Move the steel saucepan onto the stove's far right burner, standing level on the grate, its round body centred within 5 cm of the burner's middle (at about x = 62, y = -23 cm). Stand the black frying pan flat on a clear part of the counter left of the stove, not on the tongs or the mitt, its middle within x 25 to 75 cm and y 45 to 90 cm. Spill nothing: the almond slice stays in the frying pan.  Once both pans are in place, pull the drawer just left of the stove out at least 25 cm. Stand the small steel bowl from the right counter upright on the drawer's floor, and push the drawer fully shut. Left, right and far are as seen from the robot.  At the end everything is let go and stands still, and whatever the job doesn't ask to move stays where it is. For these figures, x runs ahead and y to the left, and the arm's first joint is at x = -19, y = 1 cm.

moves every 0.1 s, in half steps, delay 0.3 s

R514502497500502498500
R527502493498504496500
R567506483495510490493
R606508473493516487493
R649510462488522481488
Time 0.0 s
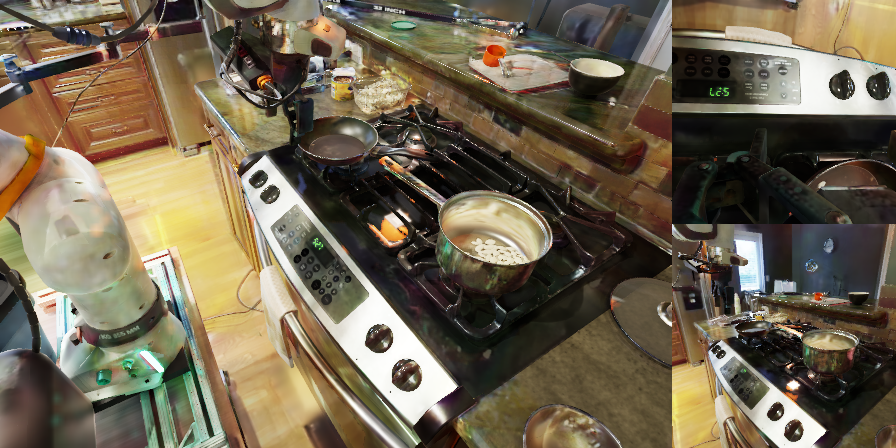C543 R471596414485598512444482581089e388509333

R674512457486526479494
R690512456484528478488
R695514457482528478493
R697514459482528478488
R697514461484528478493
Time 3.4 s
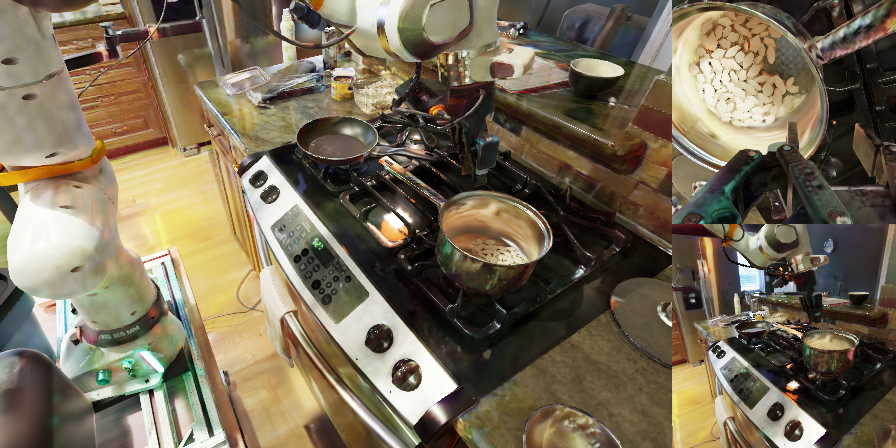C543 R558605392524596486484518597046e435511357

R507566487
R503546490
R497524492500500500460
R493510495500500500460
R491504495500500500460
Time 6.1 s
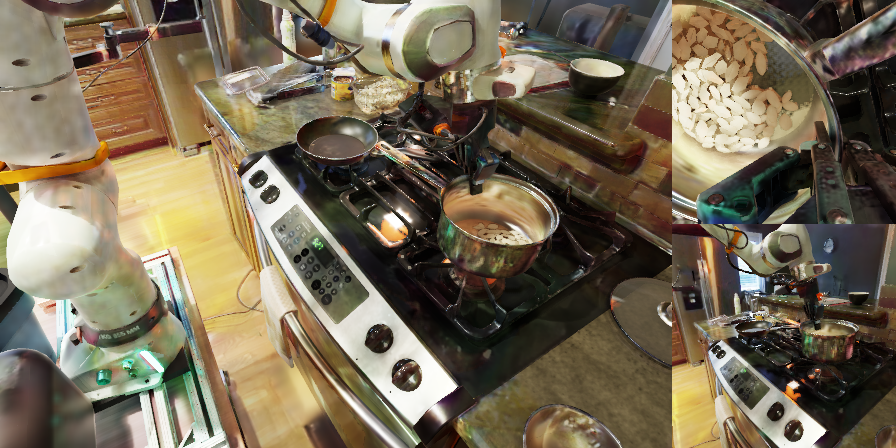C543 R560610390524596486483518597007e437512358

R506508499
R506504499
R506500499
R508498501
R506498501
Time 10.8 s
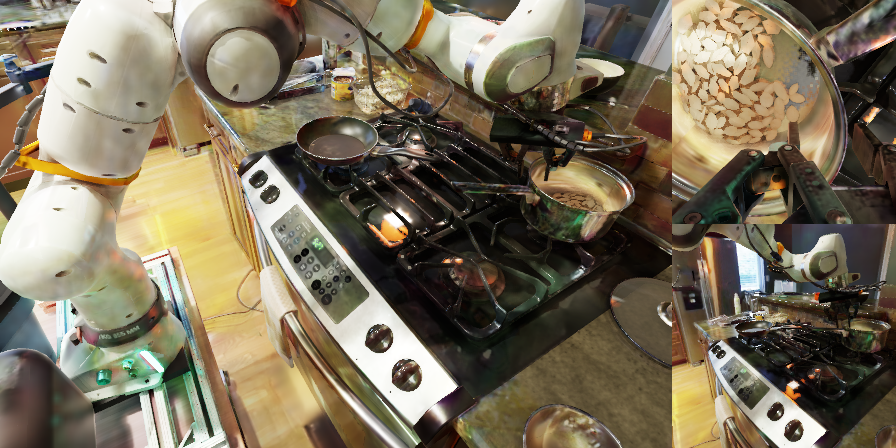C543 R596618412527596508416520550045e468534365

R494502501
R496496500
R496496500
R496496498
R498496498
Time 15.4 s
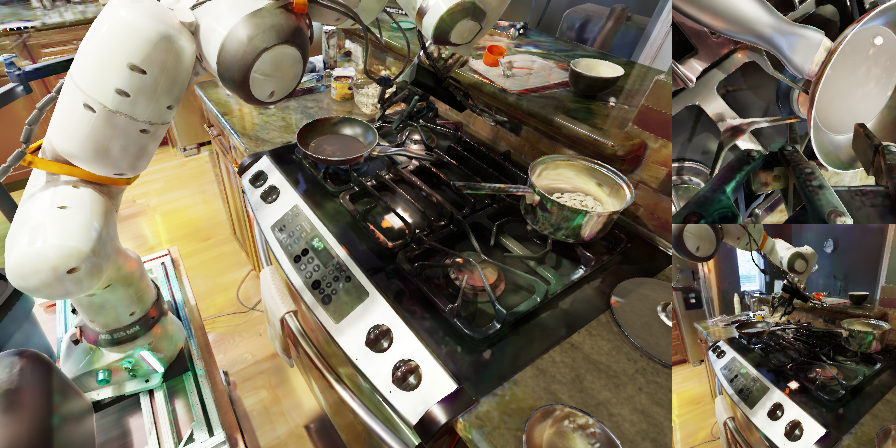C543 R524615461451586515413452495045e466537376

R512488503
R508488501
R502492498
hold
R498502496
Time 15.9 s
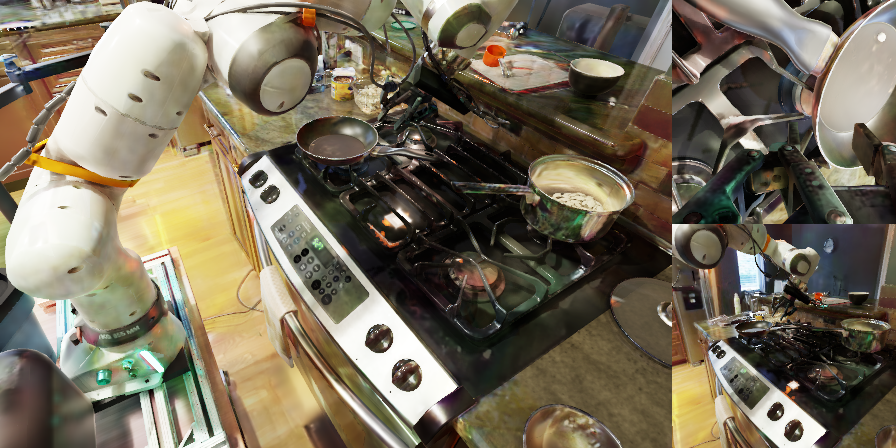C543 R526615462450585515413450494045e468540377

R497504494
R497504494
R497504494
R497504494
R497504494
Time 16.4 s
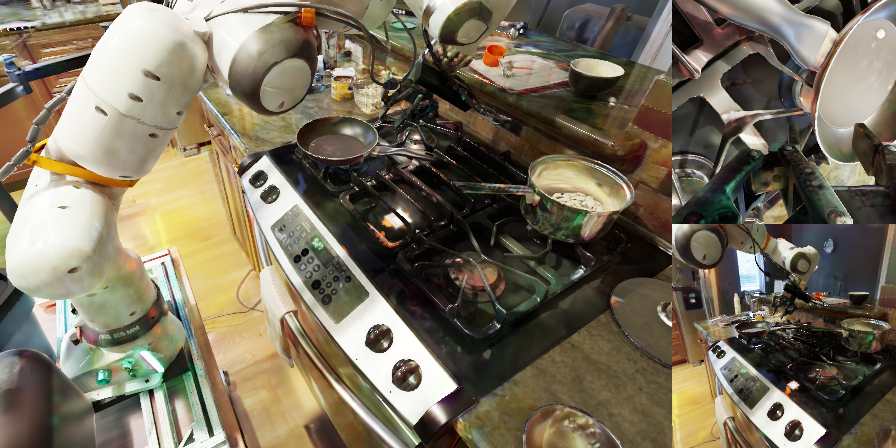C543 R526614462450585516413451494045e468540377

R498502496
hold
hold
hold
hold
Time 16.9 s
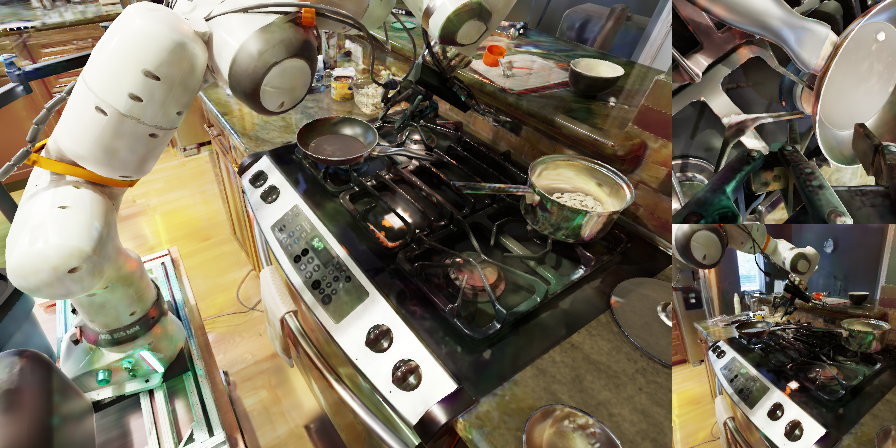C543 R526615462450586515413451495045e468540377

R494508501
R490518503
R477544509
R467566514
R463574516
R461572516
R469552513
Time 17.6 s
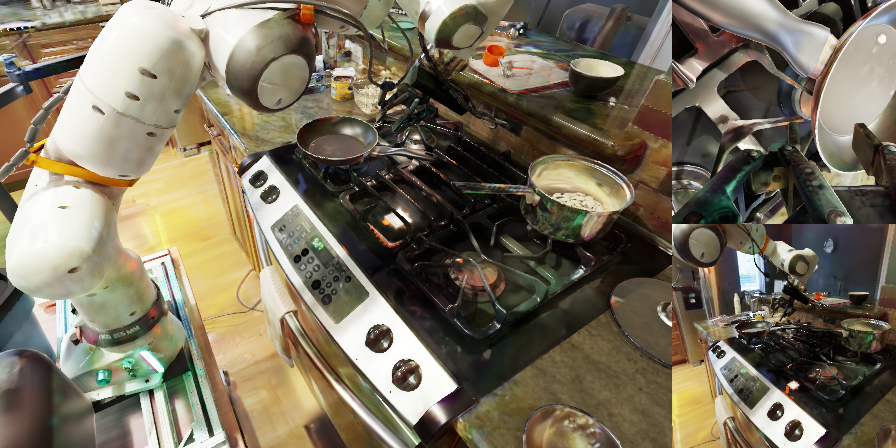C543 R524618462450586514413451496045e468539377

R479534510
R489514507506500497460
R495502507506500497460
R499496506506500499460
R501496508506500499468
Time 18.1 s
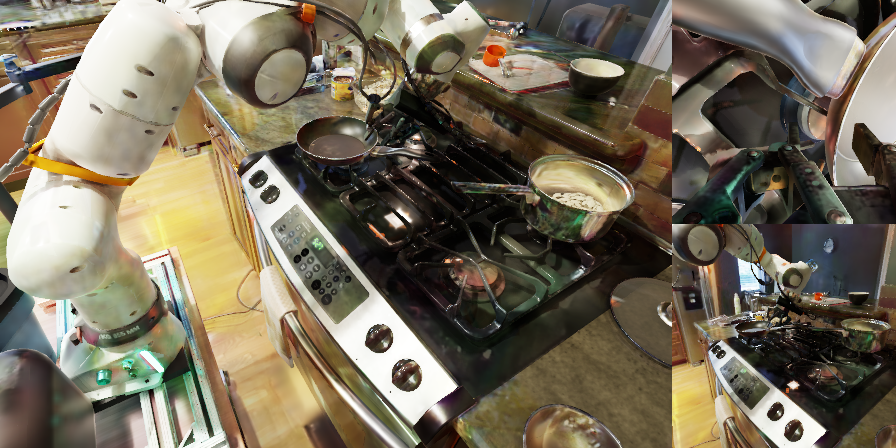C543 R518630464450586513413450497044e467538377

R501496508506500499478
R503498508506500499488
R501492508506500499495
R501486508506500501500
R501468508506500501500
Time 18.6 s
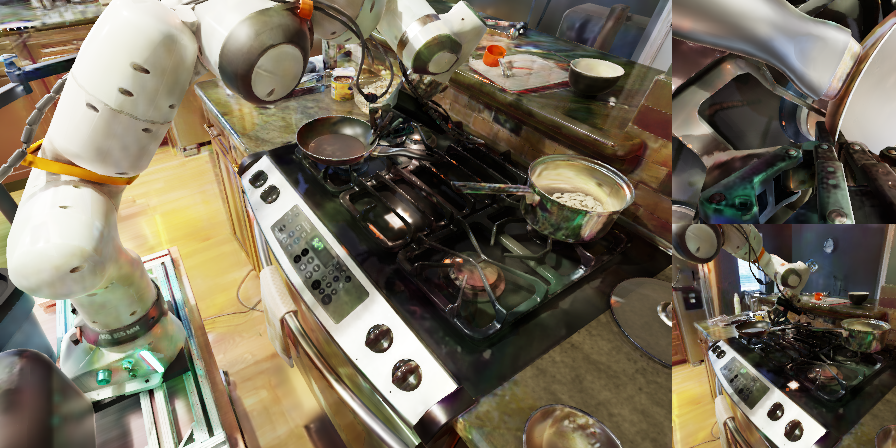C543 R518630464451586513413451497005e466537377

R501452506
R501442506
R498436504
R498444504
R494456501503498506496
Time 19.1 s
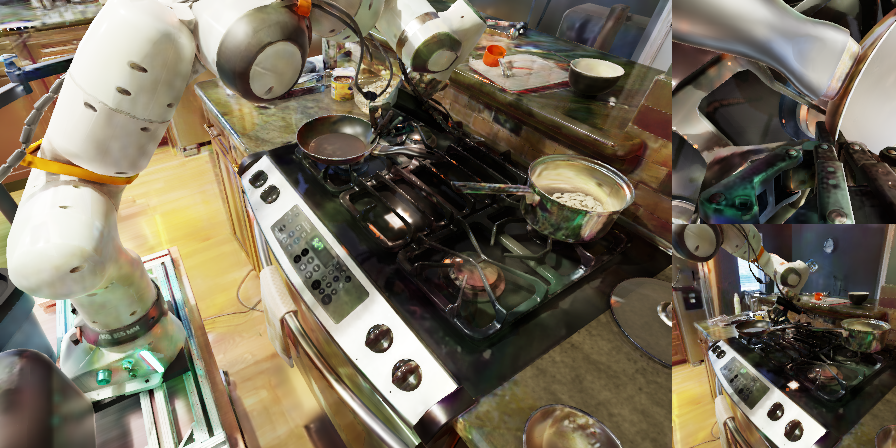C543 R518629464452587513412452497004e465537377

R494466501503498508496
R494472501503498508496
R494474501503500508496
R494474501503500508496
R496476500503498506496
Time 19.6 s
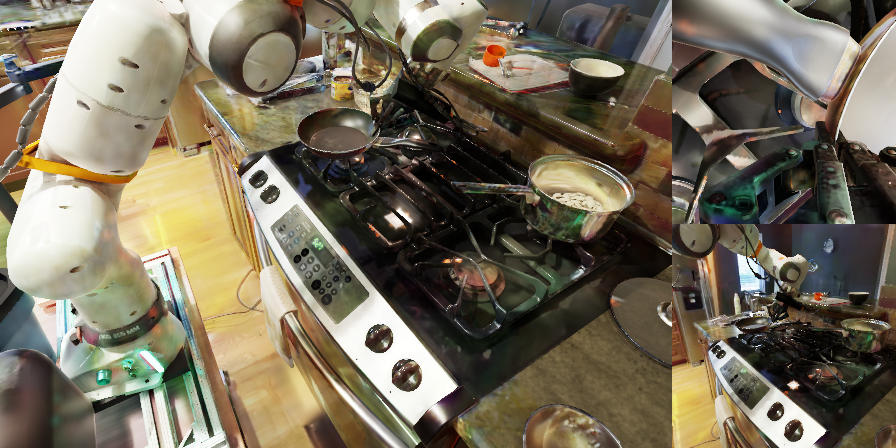C543 R518624464454588514411454496004e464535376

R498480502
R500488504
R500496504
hold
R500506502
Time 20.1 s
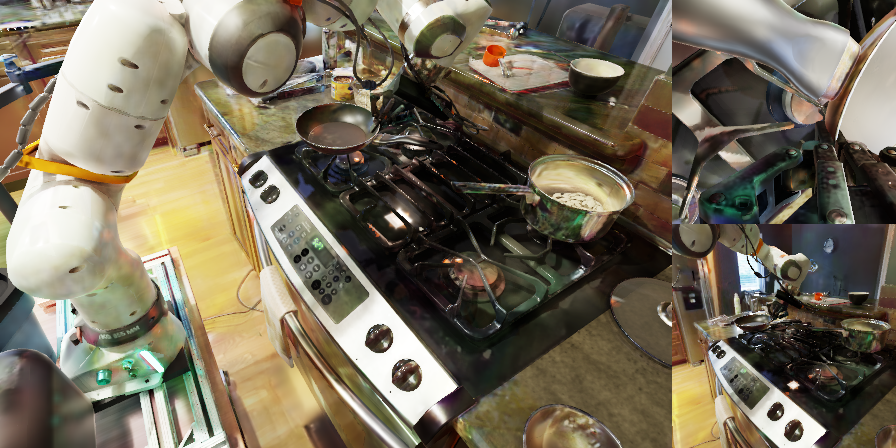C543 R518621464452586515413452495004e464535376

R500506502
R500506502
R500506502
R500506502
R502504502
R502502502
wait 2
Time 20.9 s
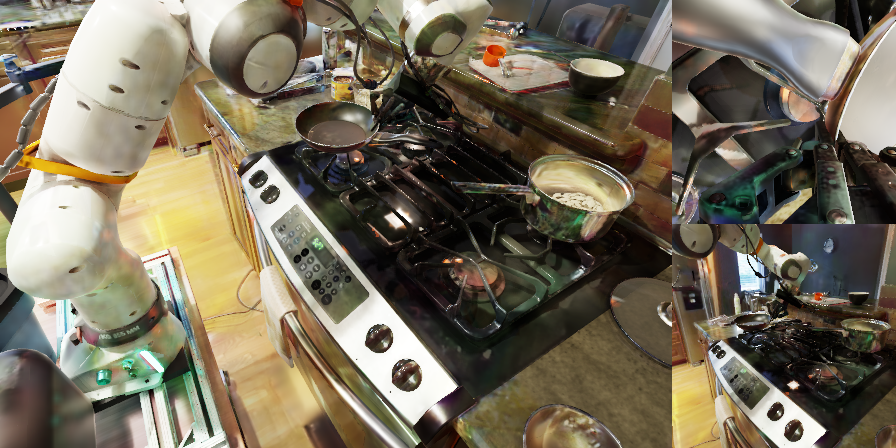C543 R517621464451586515413451495004e464535376

hold
R499500506500506500496
R493500511500510500496
R481502526500522500496
R470502537498534500496
R449504554498552498496
R432504560496562498496
R418502563494572497496
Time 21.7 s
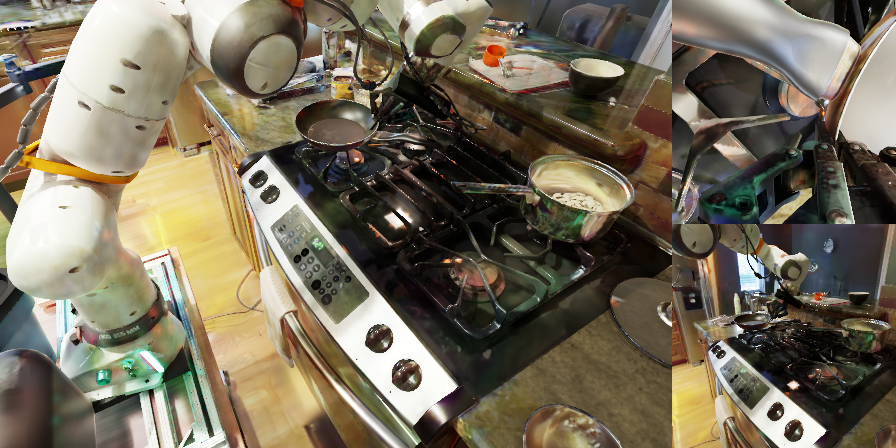C543 R517621467451585518413451497004e464534376

R410500560492576497496
R406500558490578497496
R407500554490580497496
R411500552492582497496
R415500549492582497496
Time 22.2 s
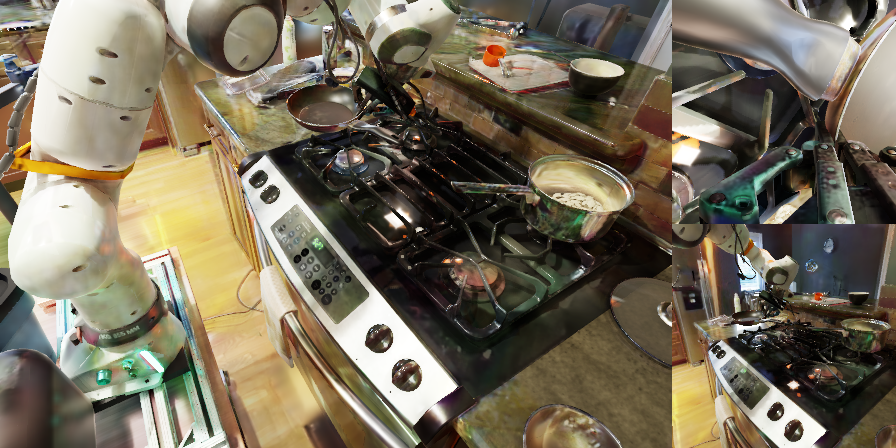C543 R508621483459584536419449527004e457528376

R419500547494582497496
R423500548494582497496
R425498550496582496496
R427496552496582496496
R435502549495580494496
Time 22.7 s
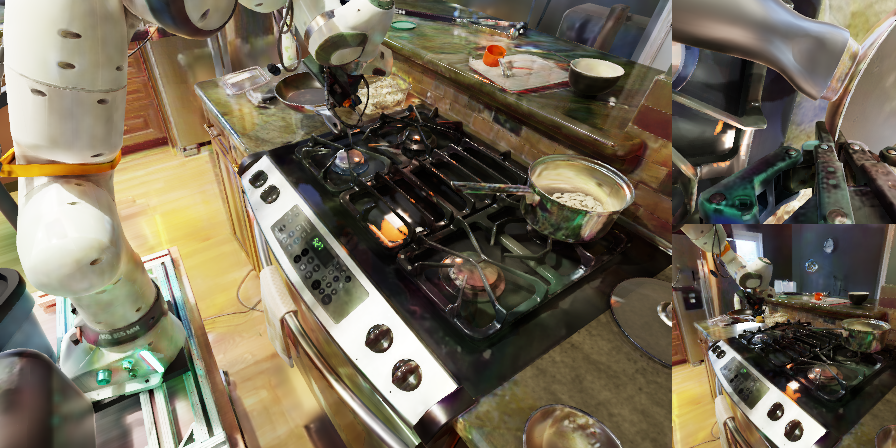C543 R492622499478585548440449562004e444521379

R439508551497578494496
R452534541499568494496
R463562534501556494496
R486580518503536494496
R503592508503522494496
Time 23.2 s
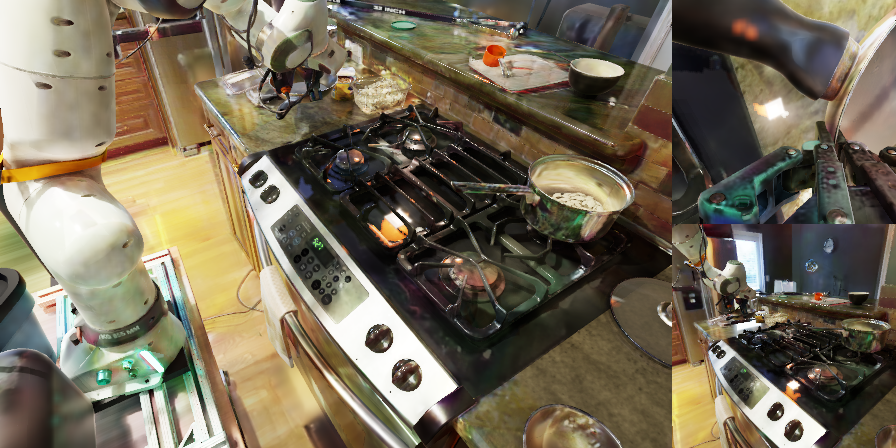C543 R478624513501587550476452584004e435520385

R514580501503512494496
R518564496503508494496
R514538499505506493496
R508518503505504493496
R504504504505502493496
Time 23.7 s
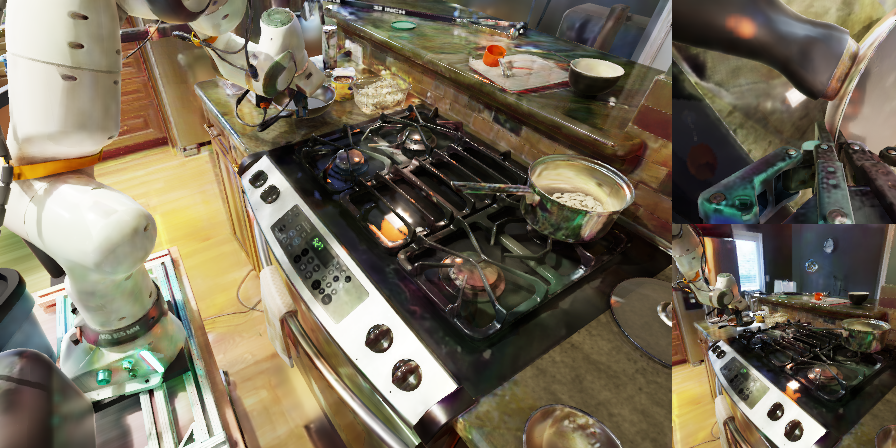C543 R473640516509588547492453588004e432525394

R502504500504502496496
R502504500504502496496
R502506500504502496496
R502504500504502496529
R502504500504502496529
R500504500502502496527
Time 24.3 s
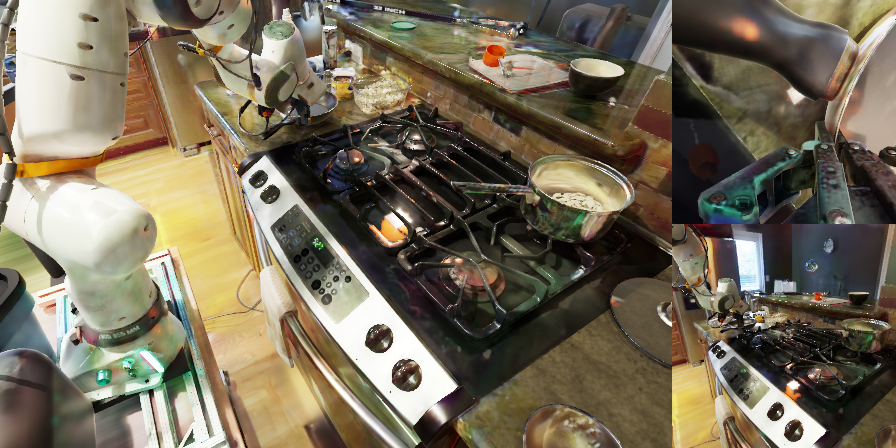C543 R474644516511587548493452588004e433527397

R500506498502502496518
R498508496500500496508
R499510494
R499508492
R499506492
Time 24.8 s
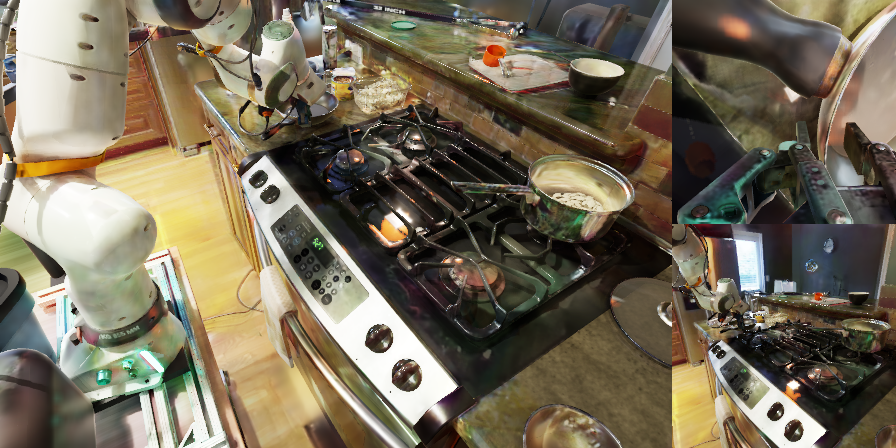C543 R475644517512586549493451587033e433527397

R499502494
R499498494
R500496496
R500496496
R500496498
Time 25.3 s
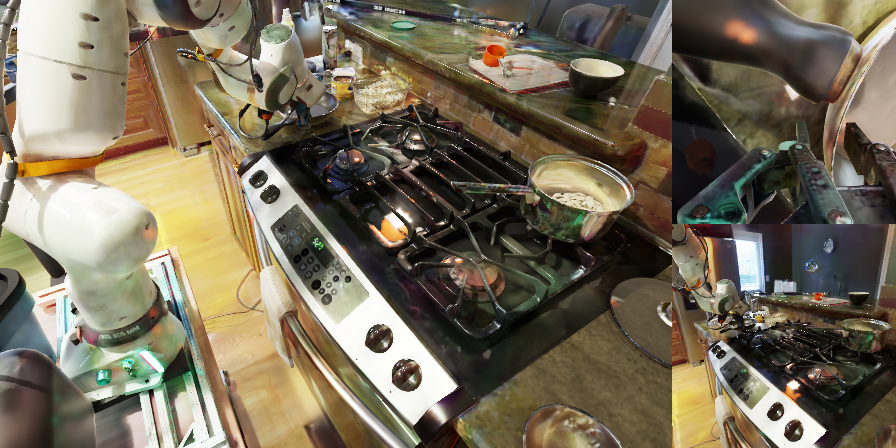C543 R474645517513586549492452587033e433528398

R498496498
R498496498
R498496498
R498496498
R498496498
R498498496
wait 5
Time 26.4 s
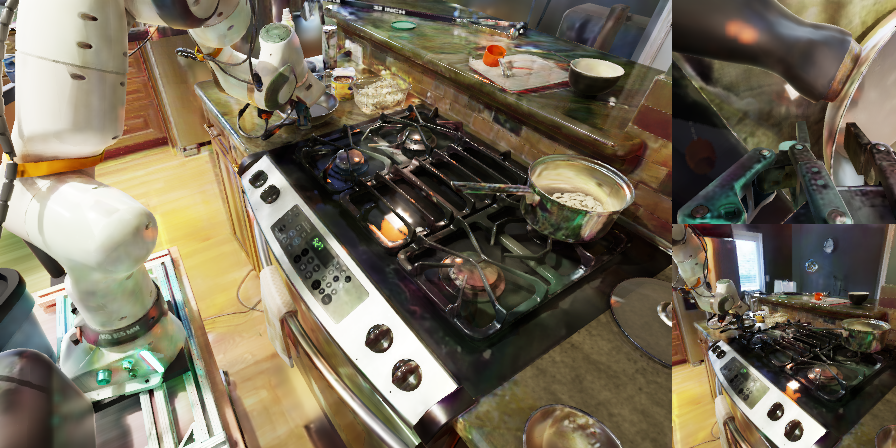C543 R474645516513586549492452587033e432527397

R499488494
R497476486
R492442467
R486412447
R468400429493486493500
R450400413484472484500
R436422412477456472500
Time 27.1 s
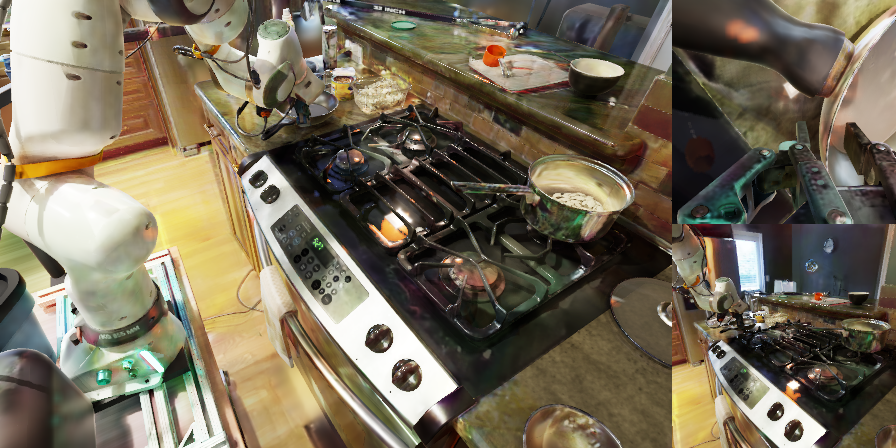C543 R474641515514586550491451587033e431525394

R429444415474446465500
R425464423472440463500
R428474429470436461500
R430478433470436461500
R435476437471436459500
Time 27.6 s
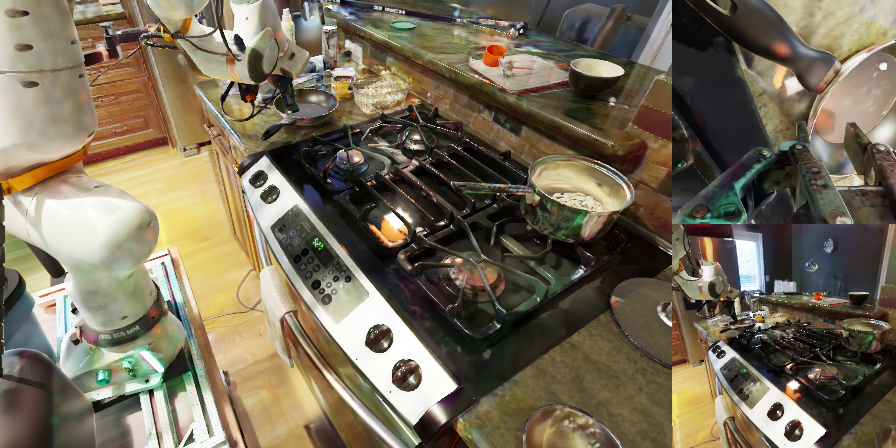C543 R465625504516588545469461587033e423514380

R433480439471436457500
R431484439473436457500
R425496438473436457500
R421506438473436455500
R415522439475438452500
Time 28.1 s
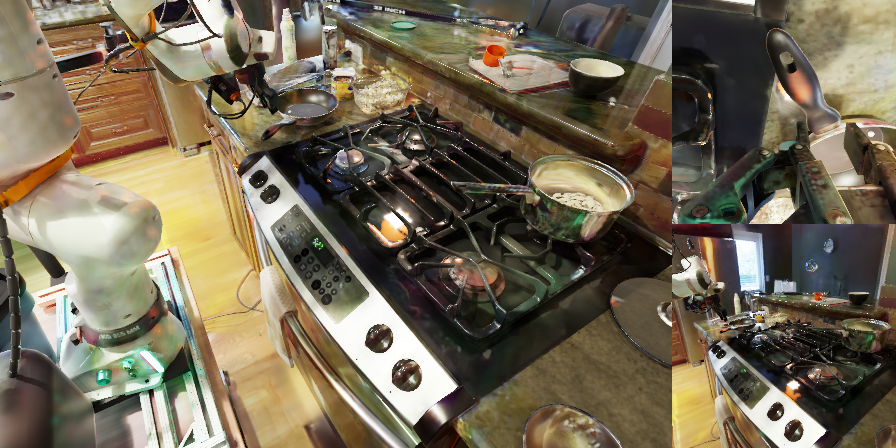C543 R451622493523590537431488572033e416509369

R411532441477438452500
R405550442479442452500
R401564442481444452500
R400582450485446449500
R399596462487446449500
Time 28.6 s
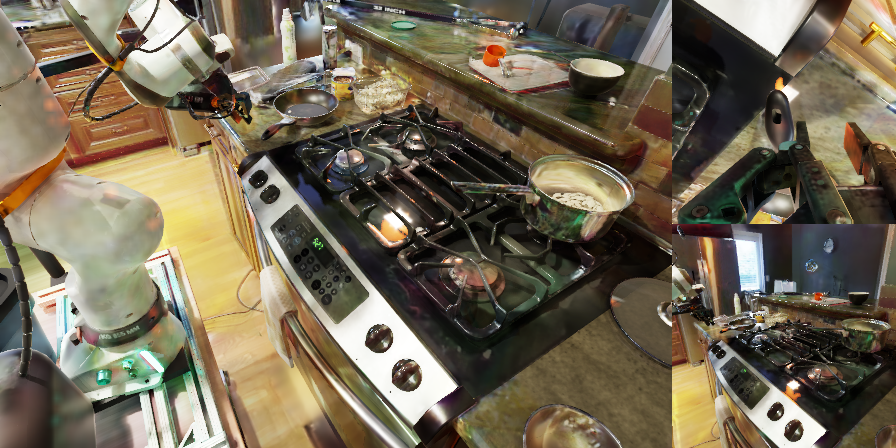C543 R434627481534587535410520538033e411507363

R409612494488448447500
R416624523488450447500
R433636566488452447500
R442646601490452447500
R460644631491458451500
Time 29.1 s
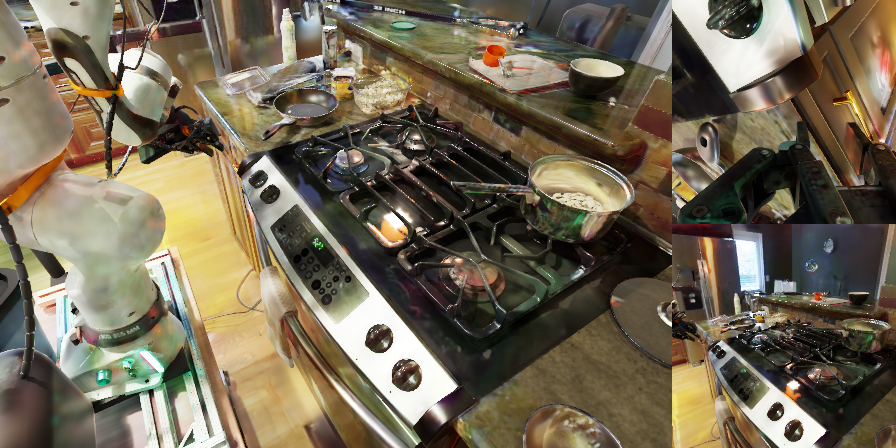C543 R417643470549576542415553503033e408509368

R473646644491464457500
R486630636492474465500
R497612625493480471500
R500582599493486477500
R500558578494490483500
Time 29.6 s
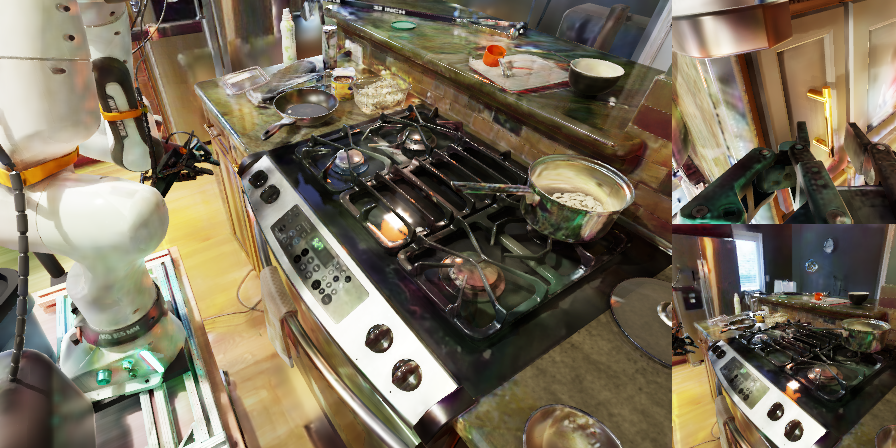C543 R410663482559560555440578479033e407522395

R498534555495492488500
R496520539495496490500
R495512529495496492500
R494508523495498494500
R494510521496498496500
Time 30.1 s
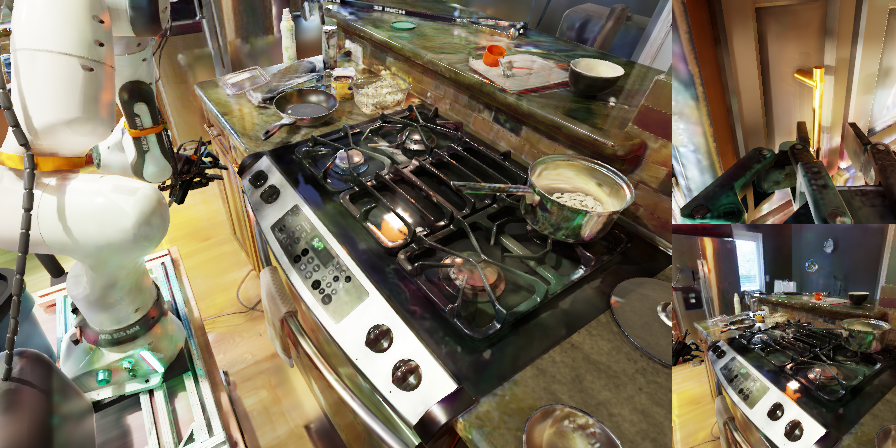C543 R411675494561554558451583474033e407535410

R496510519
R498512514
R499512510
R500510504
R500504500
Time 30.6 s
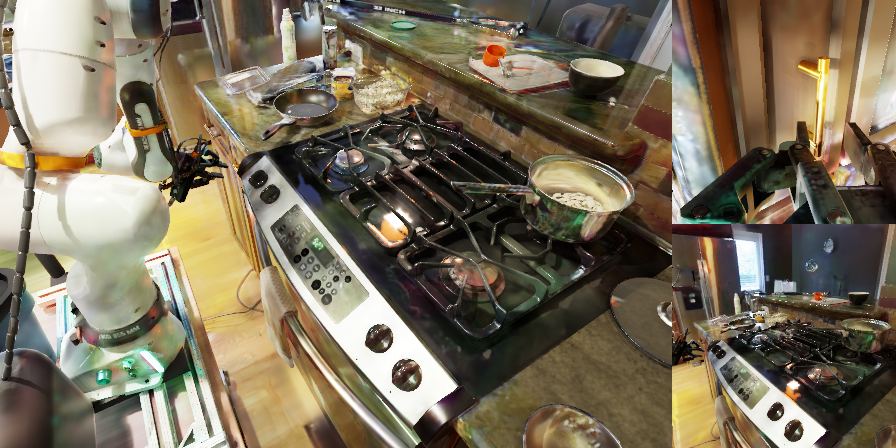C543 R411675496561554559453584472033e406536411

hold
R500496496
R502494496
R502494496
R502494496
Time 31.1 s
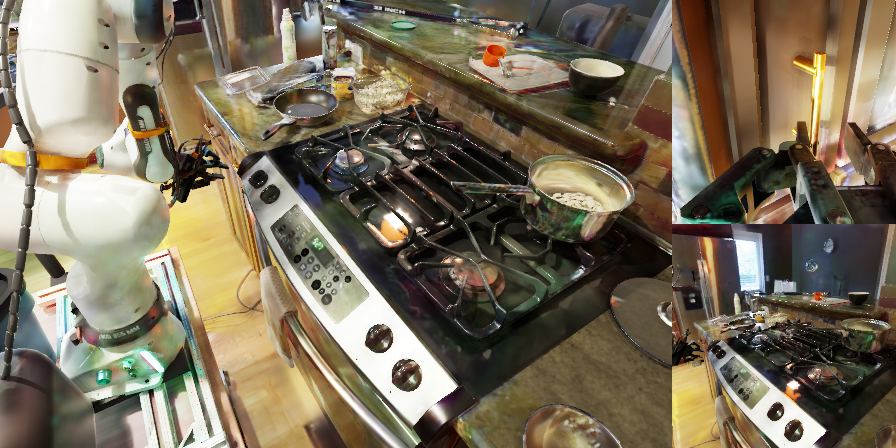C543 R410677498561554558453584471033e406538412

R502494496
R500494498
R500494498
R500494498
R504498504
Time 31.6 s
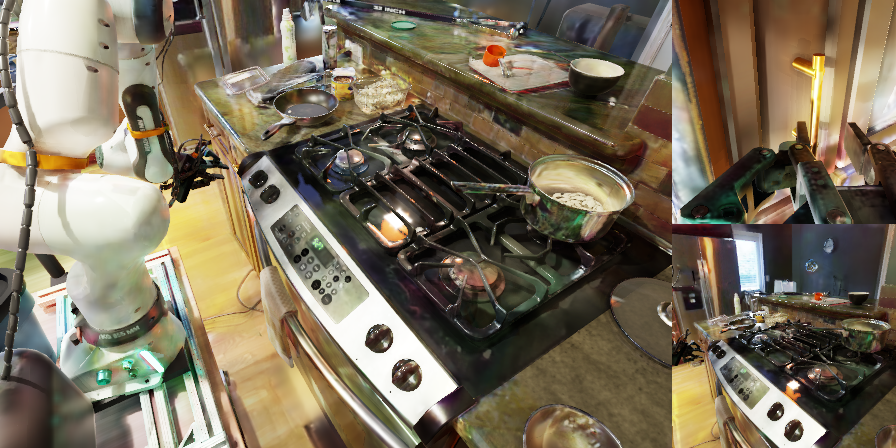C543 R411677498561554558453583472033e406538412

R509504507
R522518518
R533530531
R538540540
R537550548
R529556545
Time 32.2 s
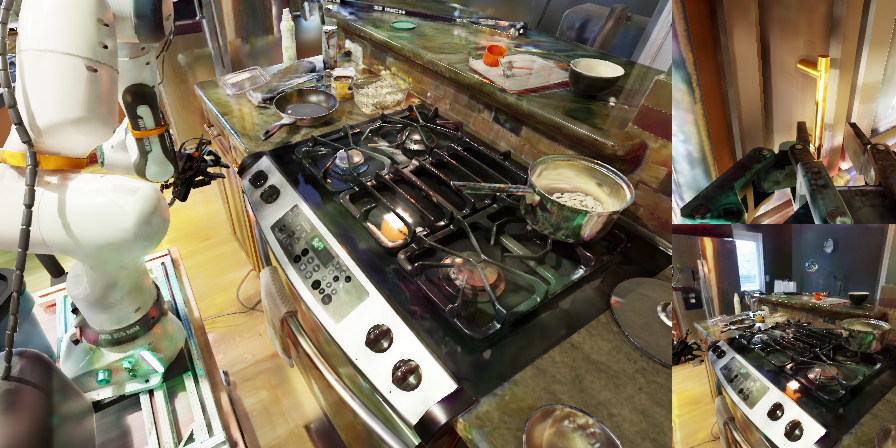C543 R412676498562554557453584472033e406538413

R525556542498494504500
R516550535498494504500
R511544529499494506500
R505536524499494506500
R504532520499494506500
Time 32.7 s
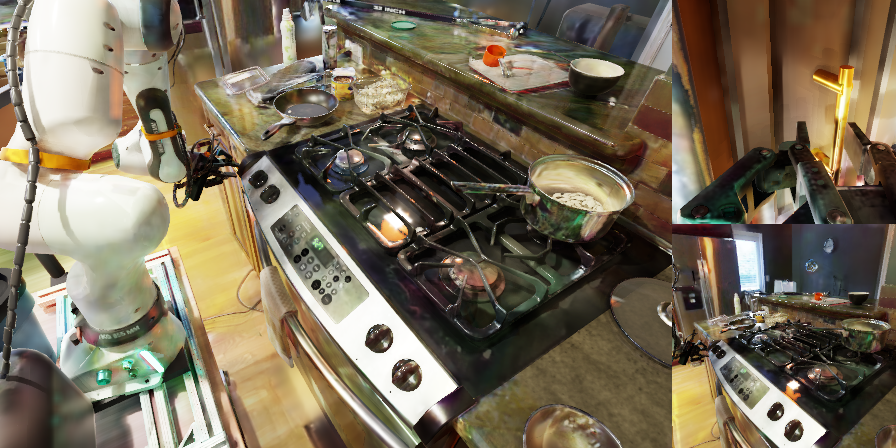C543 R419679503564552557455585473033e408542415

R502530516499494506500
R501528514499494506500
R501528512499494506467
R501528512499494506467
R503526510499496506470
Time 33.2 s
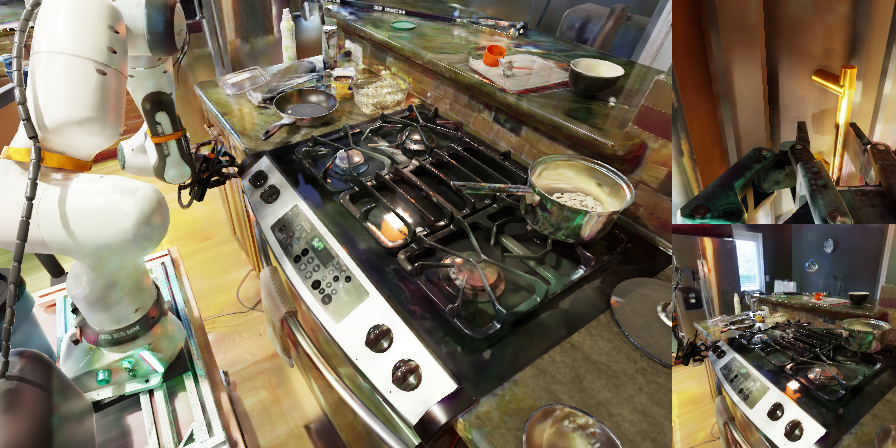C543 R420681505564551557455585474033e408545417

R505514512500500504480
R499504506500502504489
R494504503501500506489
R477504492499500510489
R460504482498498516490
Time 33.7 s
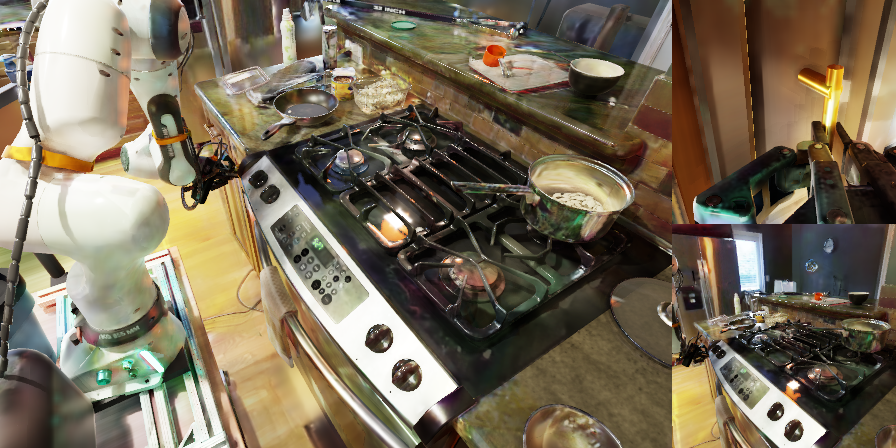C543 R420684506561554558454584471011e410546418

R432504465495496525490
R406504448491494533490
R372506427488492539490
R344506410487490546490
R326506398487490550490
R318506393485490552490
R316506393485490552490
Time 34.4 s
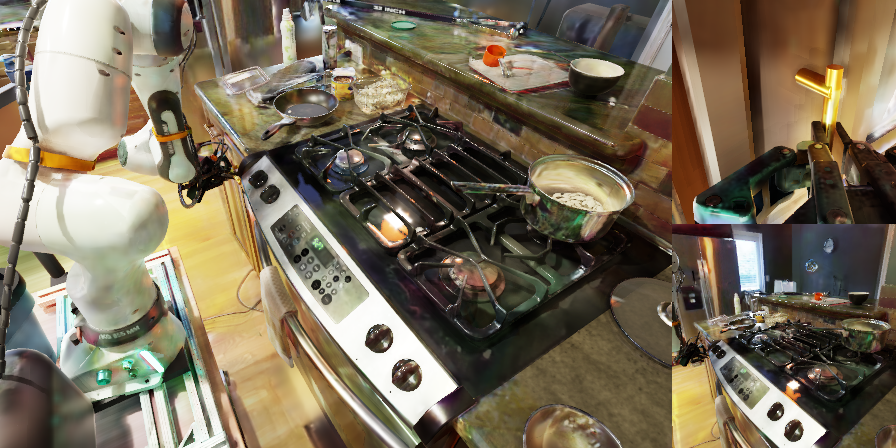C543 R415685503555561557447578468011e412543416

R320506393483492552490
R324504396485494548490
R328504398487494544490
R339504405490496535490
R348504410491498529490
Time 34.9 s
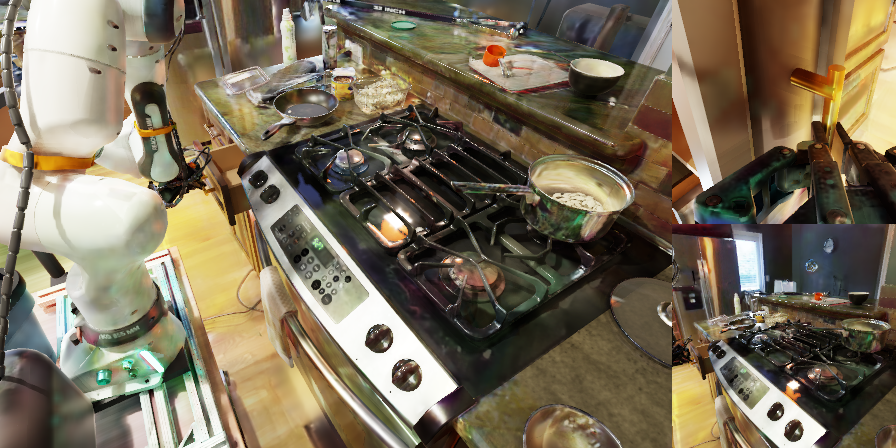C543 R391685489534576555432561458011e411536411

R367504422492500521490
R384504430494502517490
R408504445495502513490
R425504456497502508490
R444504468499502506490
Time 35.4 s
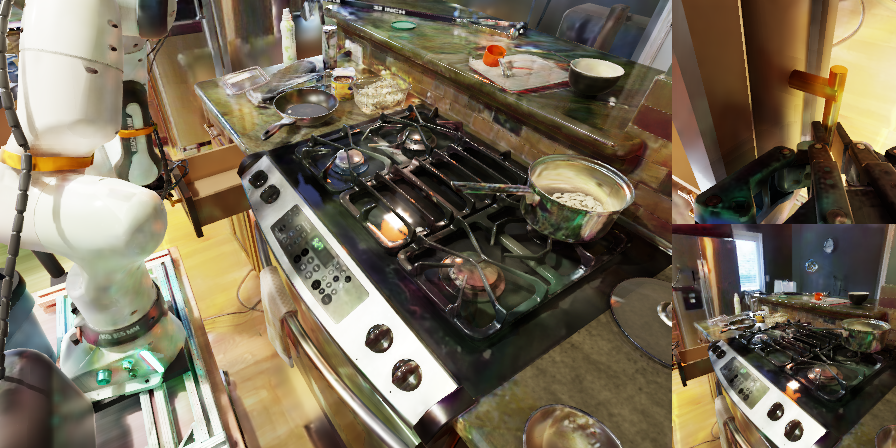C543 R370685476520583552425548453011e409534409

R455504475
R462504480500504504514
R464504480500504504513
R464504480500504504513
R470504481500504502505
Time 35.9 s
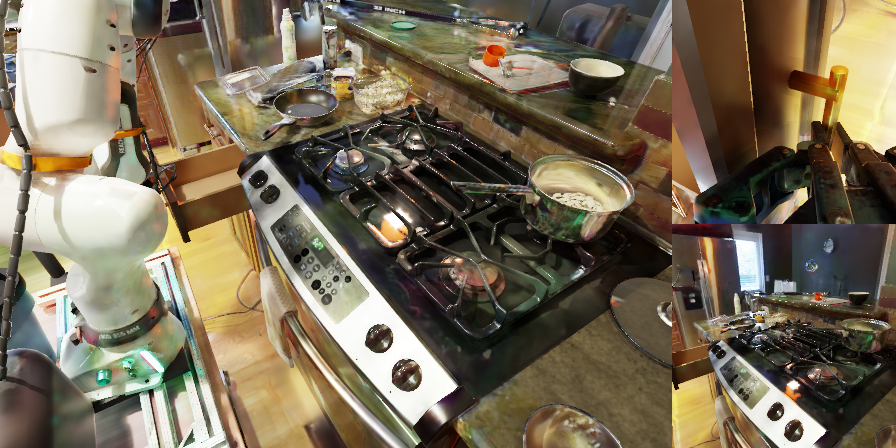C543 R364685472518584551424545452011e407533409

R480502484
R482502484
R482502484
R484502486
R491502487
